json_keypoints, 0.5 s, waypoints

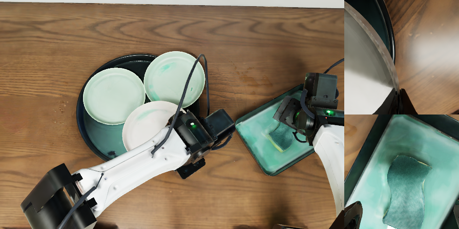R 317 -319 114, 36 -21 -91, -50 -86 0, 84. L 207 -2 119, 10 9 -99, -81 -58 -13, 3. Camera 29 16 901, 35 0 -94, 2 -100 1
{"right": {"points": [274.3, -293.0, 223.3, 343.5, -273.7, 114.0, 291.1, -363.5, 114.4]}, "left": {"points": [194.7, -12.2, 237.7, 197.6, -8.4, 117.3, 215.9, 4.7, 120.3]}}

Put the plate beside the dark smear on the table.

{"right": {"points": [274.3, -293.0, 223.3, 343.4, -273.8, 114.0, 291.2, -363.3, 114.4]}, "left": {"points": [227.8, 161.7, 246.1, 238.4, 172.0, 126.5, 254.4, 183.3, 130.6]}}
